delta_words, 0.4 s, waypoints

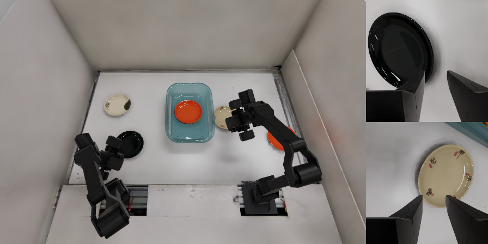R 256 837 471, -12 93 35, -29 -37 88, 26. L -313 883 310, 15 92 36, -36 39 -85, 27. Camera 948, 0 87 49, 100 0 0

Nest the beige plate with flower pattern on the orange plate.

R right 9 down 47 near 3 tipaway 1 ccw 1 open 1 L right 0 tipaway 0 close 1
